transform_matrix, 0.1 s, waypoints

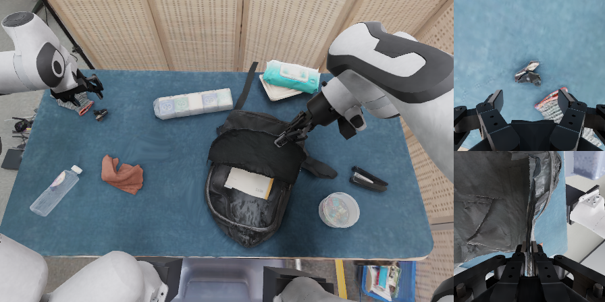R 416 -128 243, -34 60 -73, -80 21 55, 5. L 578 529 92, -2 1 -100, -49 87 2, 70. Camera 135 1 841, 36 2 -93, 9 -100 1
right matrix: -0.485 -0.805 -0.342 0.416 -0.775 0.214 0.595 -0.128 -0.406 0.554 -0.727 0.243; gripper: 0.005
left matrix: -0.871 -0.490 -0.019 0.578 -0.490 0.871 0.007 0.529 0.013 0.016 -1.000 0.092; gripper: 0.070

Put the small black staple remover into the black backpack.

right matrix: -0.485 -0.804 -0.344 0.416 -0.775 0.213 0.595 -0.128 -0.405 0.555 -0.726 0.243; gripper: 0.000
left matrix: -0.665 -0.747 -0.004 0.574 -0.747 0.665 -0.001 0.527 0.003 0.003 -1.000 0.094
